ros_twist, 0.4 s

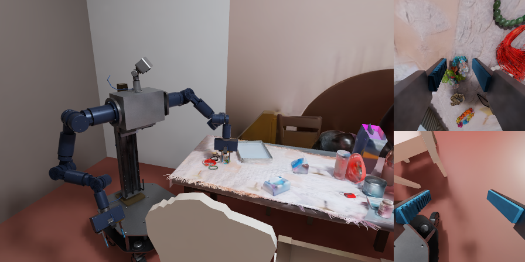R 421 -420 -142, 46 0 -89, 1 -100 1, 92. L 461 427 28, 1 0 -100, -84 -54 -1, 41. Base. Head 46 52. Camera 1466 -879 847, -66 67 -34, 71 70 0

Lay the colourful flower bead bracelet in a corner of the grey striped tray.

right_twist: {linear: {x: 0.000, y: 0.000, z: 0.000}, angular: {x: 0.00, y: 0.00, z: 0.00}}
right_gripper: {position: 0.092}
left_twist: {linear: {x: 0.000, y: 0.001, z: -0.023}, angular: {x: 0.00, y: 0.00, z: 0.01}}
left_gripper: {position: 0.040}
cmd_vel: {linear: {x: 0.000, y: 0.000}, angular: {z: 0.000}}
head: {pan: 0.00, tilt: 0.00}
